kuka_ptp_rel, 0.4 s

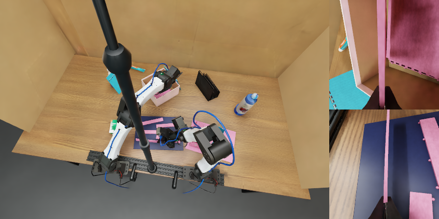R joints 32 93 26 2 -47 -44, 165 -4 29, -14 78 -61, 98 3 -19, 2. L joints -33 138 129 -62 -37 29, 511 44 134, 54 36 -76, -62 -44 -65, 5. Camera -126 -47 1003, 46 2 -89, 8 -100 1

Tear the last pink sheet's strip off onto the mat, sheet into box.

R: PTP_REL {A1 0.06, A2 0.01, A3 0.18, A4 -0.56, A5 -0.18, A6 -0.32}
R: GRIP(30.0)
L: PTP_REL {A1 0.11, A2 -0.22, A3 -0.08, A4 0.45, A5 0.34, A6 0.09}
L: GRIP(35.7)
